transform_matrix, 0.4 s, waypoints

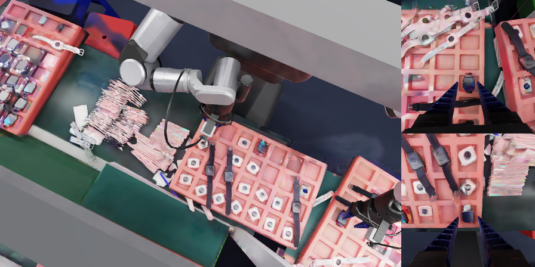R 209 -54 103, 26 0 -97, 0 -100 1, 47. L 325 540 76, 48 -10 -87, -14 -99 4, 47. Camera 453 14 1086, -19 -9 -98, -42 91 0
right matrix: 0.966 0.001 0.260 0.209 0.003 -1.000 -0.005 -0.054 0.260 0.005 -0.966 0.103; gripper: 0.047
left matrix: 0.866 -0.143 0.478 0.325 -0.108 -0.989 -0.100 0.540 0.487 0.035 -0.872 0.076; gripper: 0.047

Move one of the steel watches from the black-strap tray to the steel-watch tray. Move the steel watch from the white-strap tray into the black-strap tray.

right matrix: 0.965 0.001 0.264 0.206 0.004 -1.000 -0.010 -0.054 0.264 0.011 -0.965 0.094
left matrix: 0.869 -0.143 0.473 0.325 -0.107 -0.989 -0.102 0.542 0.483 0.038 -0.875 0.068
